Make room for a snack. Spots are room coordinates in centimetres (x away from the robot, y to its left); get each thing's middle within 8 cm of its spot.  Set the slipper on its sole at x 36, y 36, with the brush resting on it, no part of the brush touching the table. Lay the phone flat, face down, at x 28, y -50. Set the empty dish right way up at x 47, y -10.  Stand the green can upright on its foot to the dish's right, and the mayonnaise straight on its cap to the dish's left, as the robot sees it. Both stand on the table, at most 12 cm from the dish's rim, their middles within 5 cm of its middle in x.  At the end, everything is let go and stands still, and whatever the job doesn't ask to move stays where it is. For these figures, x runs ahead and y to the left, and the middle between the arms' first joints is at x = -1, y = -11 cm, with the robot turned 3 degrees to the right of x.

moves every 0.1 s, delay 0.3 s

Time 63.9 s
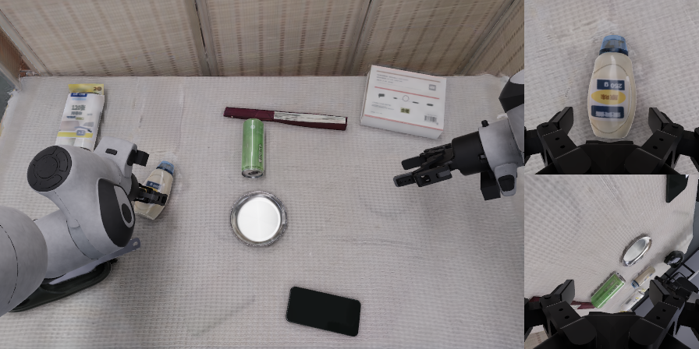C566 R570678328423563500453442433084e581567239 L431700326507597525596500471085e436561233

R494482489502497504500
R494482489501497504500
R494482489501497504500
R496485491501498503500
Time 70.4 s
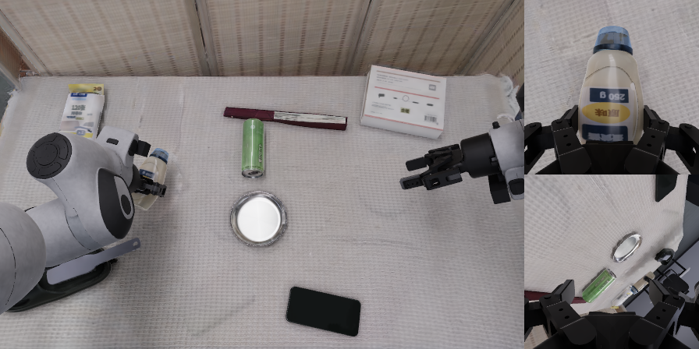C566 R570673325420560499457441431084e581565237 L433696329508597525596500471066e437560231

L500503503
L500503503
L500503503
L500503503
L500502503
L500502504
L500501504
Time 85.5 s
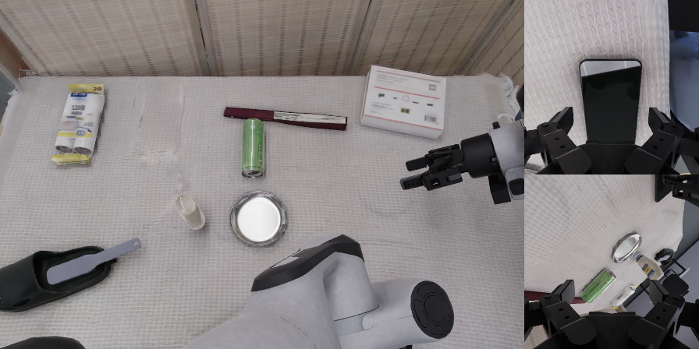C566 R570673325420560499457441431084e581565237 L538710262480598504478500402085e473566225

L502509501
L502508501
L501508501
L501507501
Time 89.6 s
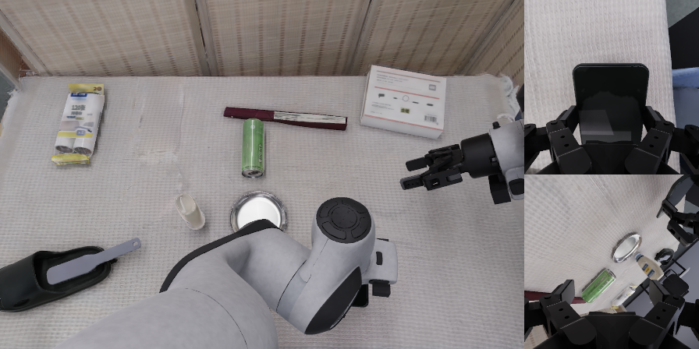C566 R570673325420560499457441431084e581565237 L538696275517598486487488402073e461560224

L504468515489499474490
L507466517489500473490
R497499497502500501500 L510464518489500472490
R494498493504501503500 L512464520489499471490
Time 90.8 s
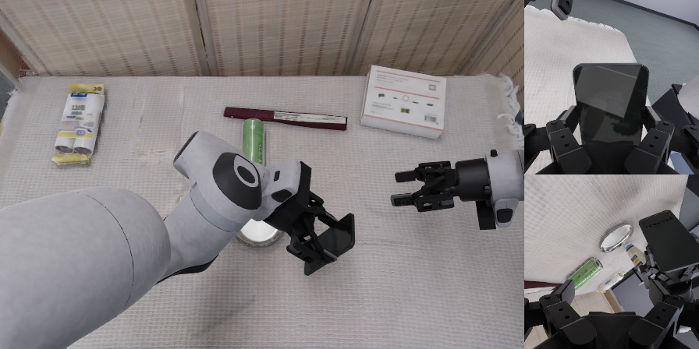C566 R562673317412546509464446424084e580562231 L535677293578554468484467407073e447563235

R479487482514502511500 L513471518495498478490
R479487484514502511500 L512469518495498478490
R483488488512502509500 L510472516497498481490
R485490492509502507500 L509473516498498482490
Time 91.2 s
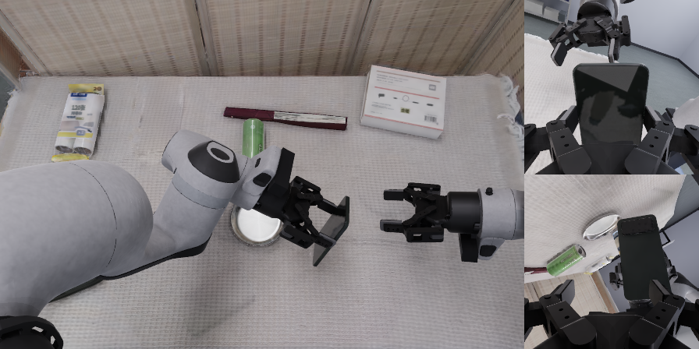C566 R555672307407533516469453417084e580560227 L535673299588534467480462410073e443567243

R487490497508502506500 L508473515498498482490
R487490499507501505500 L508473515498498482490
R488491500506501505500 L508473514499498483490
R488491501506501505500 L507474514499497483490
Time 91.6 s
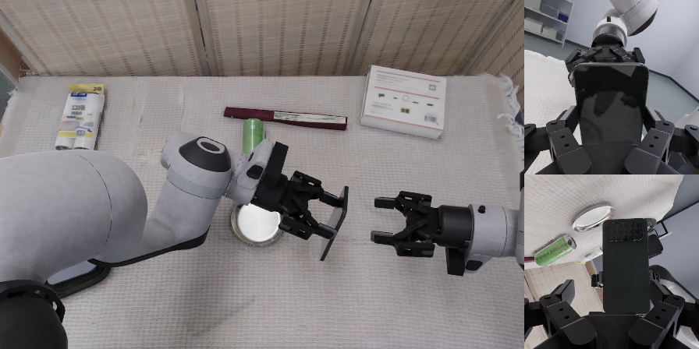C566 R550671302405525520471457414084e579559226 L536670302592522467478459411073e441571247

R492492501505501504500 L507475512500498486490
R495492502505501503500 L507475512500498486490
R497492502505501503500 L507474512500498485490
R498492503504501503500 L507474511501498486490
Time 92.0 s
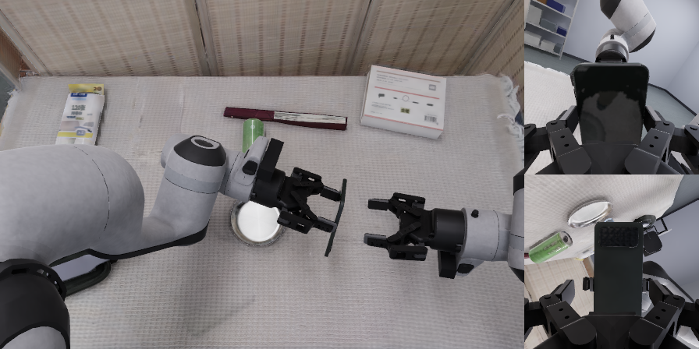C566 R547671302405522520472459413084e579559226 L536668304594513467475458413073e439574251

R498492503504501503500 L506477509501498488490
R498492503504501503500 L506478508502498490490
R498493502503501502500 L506478507503498490490
R499495501 L506477506503498491490
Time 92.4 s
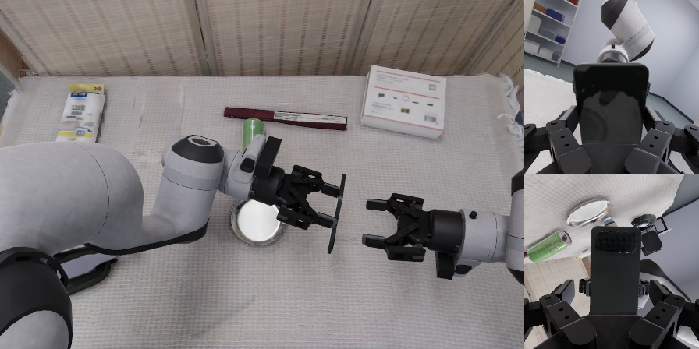C566 R546671301405521521472459413084e579559226 L536667306594507468474457413073e438576253

R500497500 L506478506503498491490
L505482504502499493490
L503488502502499495490
L501494501
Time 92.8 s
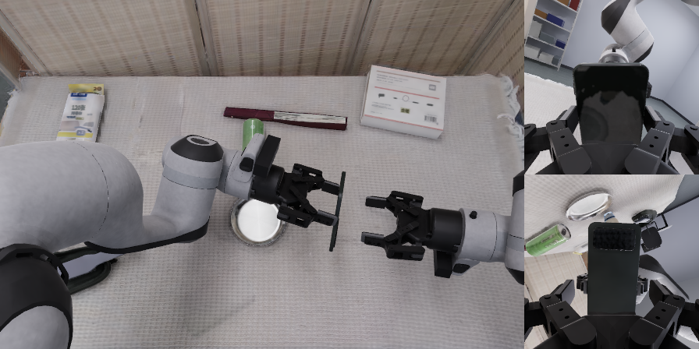C566 R546669302404519522472461412084e579559225 L536665307595504469473459413073e438576253

hold
hold
hold
L500501498
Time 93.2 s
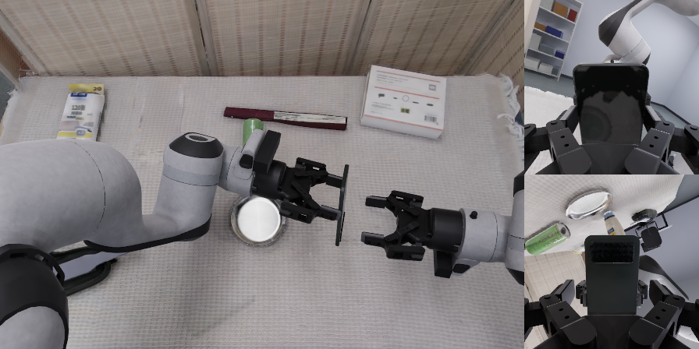C566 R546669302404519522472461412084e578559225 L537661308595500470472462412073e437576253

L500501498
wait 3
R496501501
R493502502
R487503504
R483504506
R484505505
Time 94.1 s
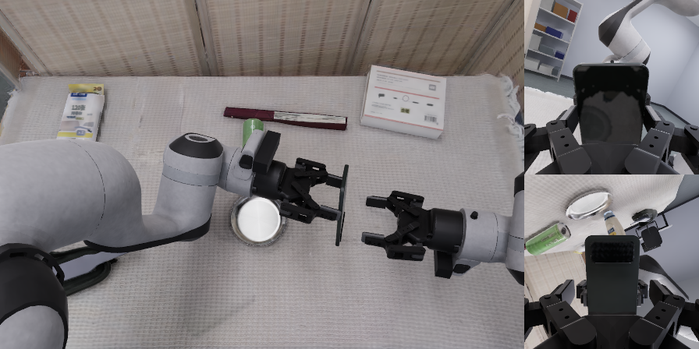C566 R546669302404519522472461412084e578559225 L537661308595499470472462412073e437576253

R485506506
R487507506
R489508506
R489509506500500497500
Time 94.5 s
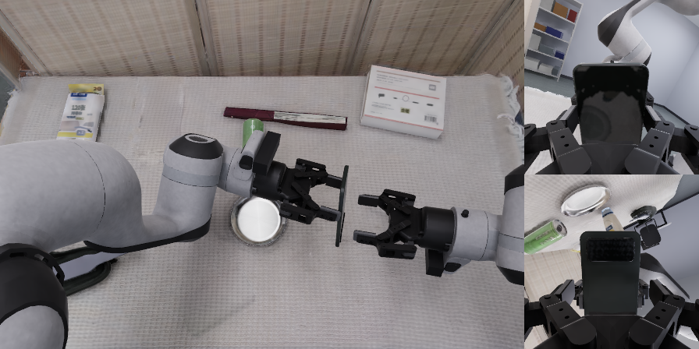C566 R541668303404517522473461412084e577559226 L537662308595499470472462412073e437576253

R491509505500500497500
R491509505500500497500
R491510506500500497500
R492510505500501497500
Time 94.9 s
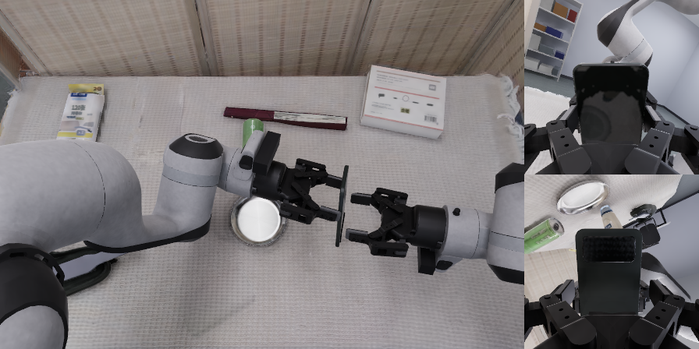C566 R538668303404516522474461412084e576559226 L537662308595499470472462412073e437576253

R494510505499501497500
R497509504
R498509503
R499508503
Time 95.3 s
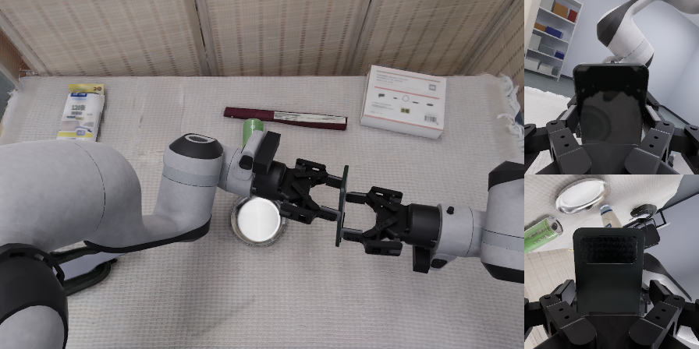C566 R536669304404517522474461412084e576559226 L537662308595499470472462412073e437576253

R499508503
R499506503
R500504502
R501503501
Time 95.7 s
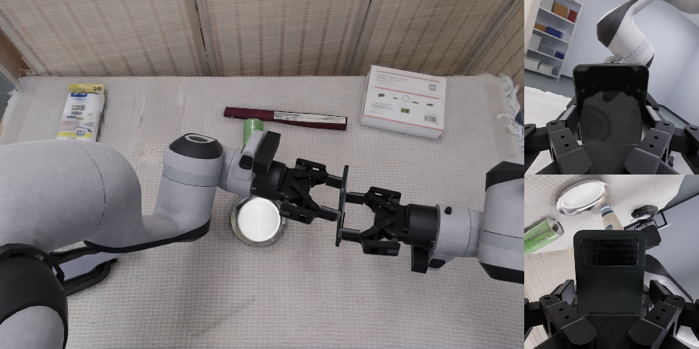C566 R535669304404518522473461412084e575559226 L537661308595499470472462412073e437576253

R502502501
R502501501
hold
hold
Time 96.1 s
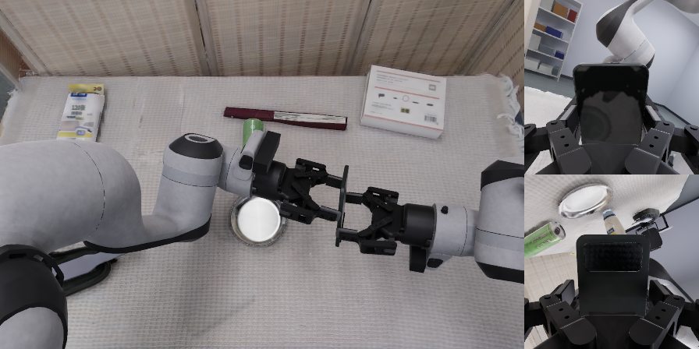C566 R535671305404520522472461412084e575559226 L537661308595500470472462412073e437576253

hold
hold
hold
hold
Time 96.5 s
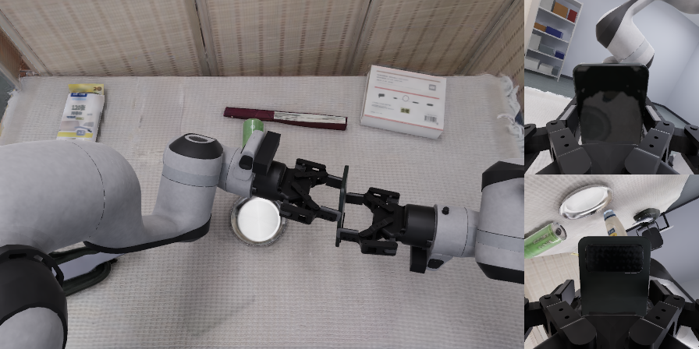C566 R535671305404519522472461412084e576559227 L537661308595500470472462412073e437576253

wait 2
R500499501501499500460
R500499501501499500460
R500499500500499500460
R500500500500499500460 L501499498
R500500500500500500460 L502500497
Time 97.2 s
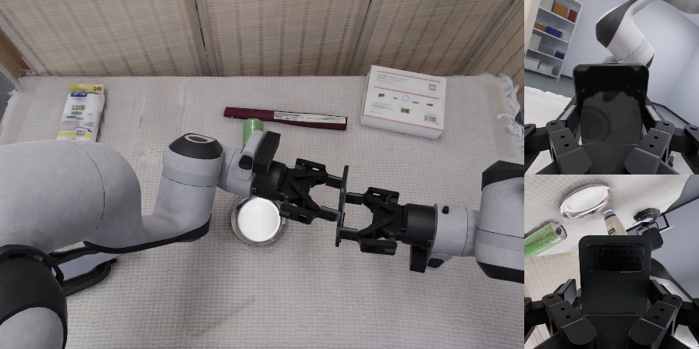C566 R535671305404519522472461412077e576559227 L537661308596500470473462412073e437576253

R500500500500500500460 L502500497
L502500497
L502500497
L502500497
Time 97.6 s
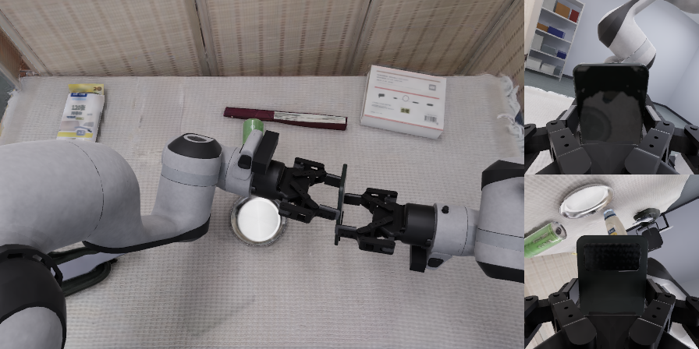C566 R535671305404519522472461412072e576559227 L537662309596500471473462411073e437576253

L502500497
L502500497
L502500497
L502500497499502500514
L502500497499502500513
L502500497499502500513
L500501500500501501507
L497503503
L497502504
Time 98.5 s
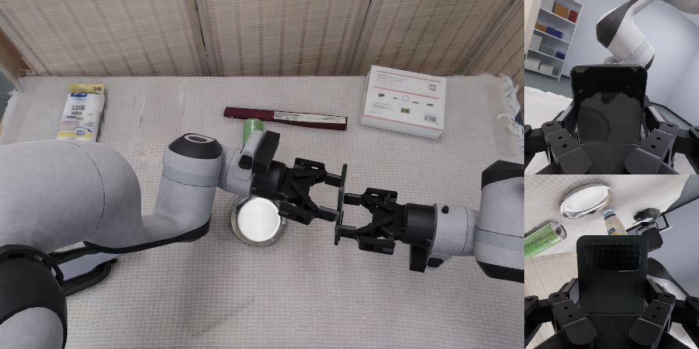C566 R535671305404519522472461412072e576559227 L538661308595499470472462412082e437576253

L497502504
L497502504
L497502504
L497502504
L498502503
R511498496 L490501506
R521497492500499499490 L482501509
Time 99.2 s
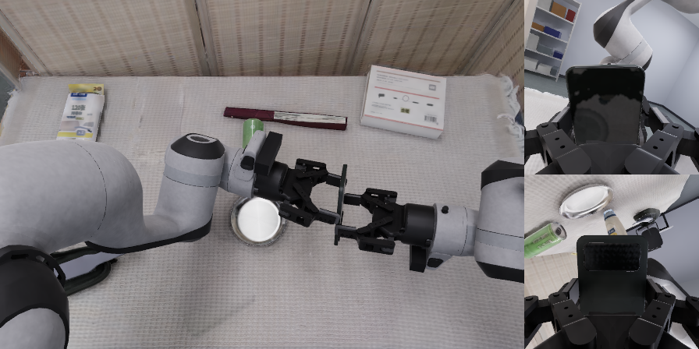C566 R535671305404519522472461412072e576559227 L538661307595499469471462412085e437576253

R532500487500498495490 L470501514499498501500
R538502482499497491490 L461499517498497501500
R535502481499497490490 L462497516498498501500
R534507478499495484490 L468498516497494505500
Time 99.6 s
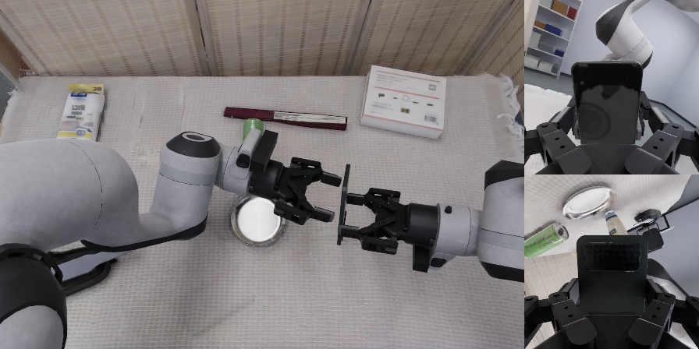C566 R538671305405521522471462412072e576559227 L535662309595501470472462412085e436576253

R533513476498494479490 L475500517496491509500
R534518474498493475490 L482502518495487514500
R535519472498494473490 L486504517494484517500
R536519470497494472490 L487504517494482518500
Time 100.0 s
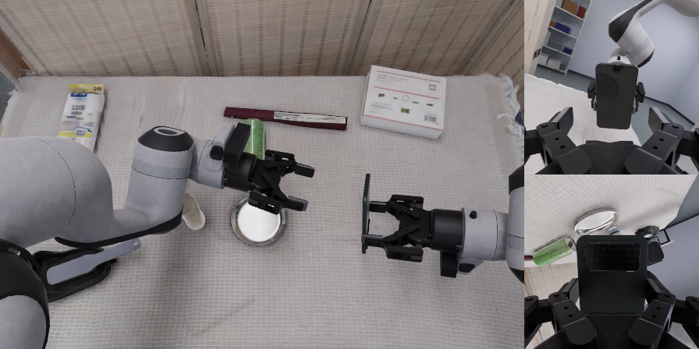C566 R549675301407531519470465411072e578558224 L523663315597504474478459411085e433575252

R536519468497494472490 L488505516494481519500
R535519467497494472490 L487506516493480519500
R535520467497494472490 L488507516493480519500
R534520466498495472490 L488507516493480519500
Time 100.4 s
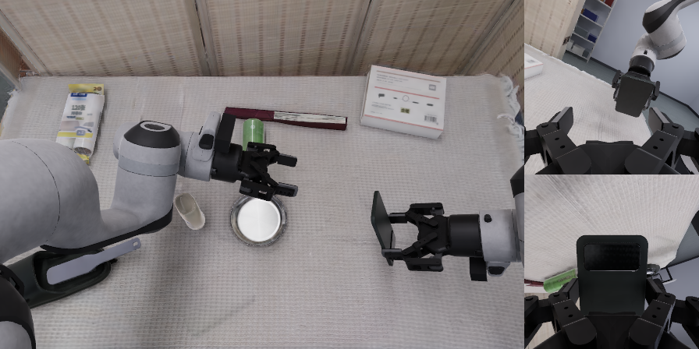C566 R561682296417555512469473409072e576556220 L517665322597519487498452412085e434571247

R533521467498495472490 L487507516493480518500
R533521467498494472490 L487507516493480518500
R533520467498494472490 L486508515493480518500
R533520468498494471490 L486509515493480518500
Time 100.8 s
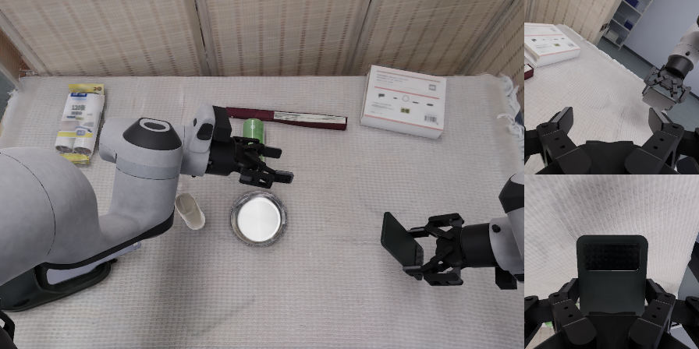C566 R573690289435576507469481407072e573555214 L512668329592538503524448418085e437565240

R532520469498494471490 L486510514493481518500
R531520469498494472490 L486511513493482518500
R531520469498494472490 L486511512493483518500
R530521471499494473490 L489509509495487514500
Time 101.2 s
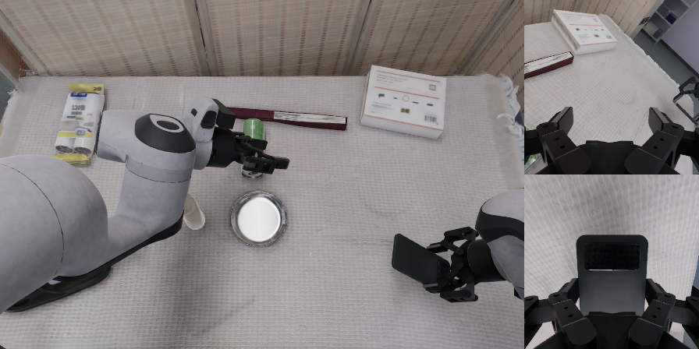C566 R586697282458591503471489405072e572554211 L507670337581555517549450429085e441563236

R527520473499495476490 L493507506496490510500
R519516479500497483490 L497505502497494506500
R512518484500498489490 L499505500498497503500
R507519490500499493490 L500504498
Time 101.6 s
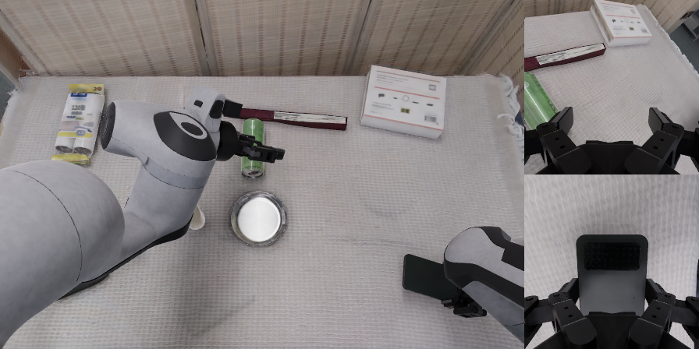C566 R596704275485599500476496403072e571553211 L503672341568569525568455441085e443562234

R504520493500500495490 L501504498
R503520495500500497490 L501504497
R502518495 L502504497
R502513496 L502504497
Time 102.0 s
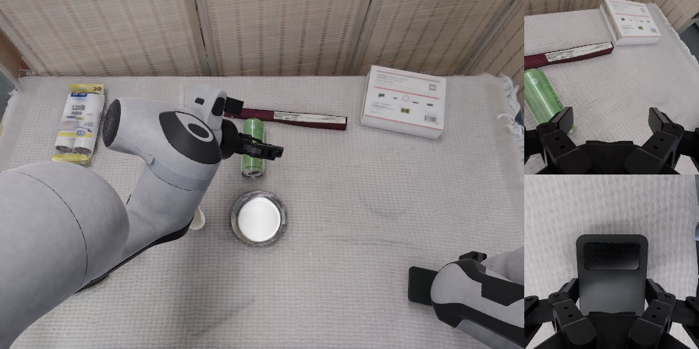C566 R601709272497600499478499402072e573554213 L502672342564572527571457444085e444561234

R502511497 L501504497
R502510498 L500503498
R502510499 L499503498
R502511499 L499503499
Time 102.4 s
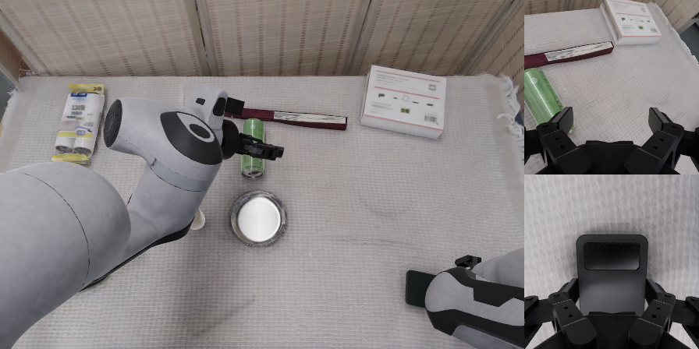C566 R601714271498600499478498402072e576556219 L503673342564572527571457445085e444562234

R502508499 L499502499
R502506500
R502503500
R502503499
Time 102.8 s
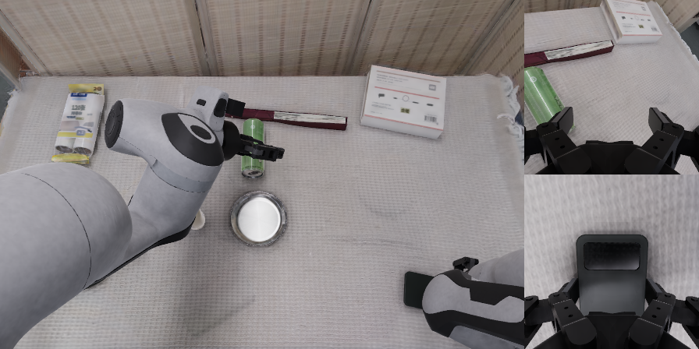C566 R601716270499600499479499402072e577557221 L503673342564572526572457445085e445562234

R502503498
R502503498
R501503498
R501502498
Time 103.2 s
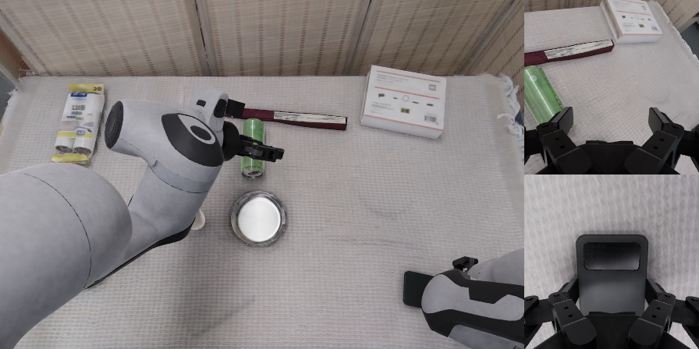C566 R601717271499600499478499402072e578557222 L502673342564572526572457445085e445562234

R500502497
R500502497
R499502497
R499501497500500499514
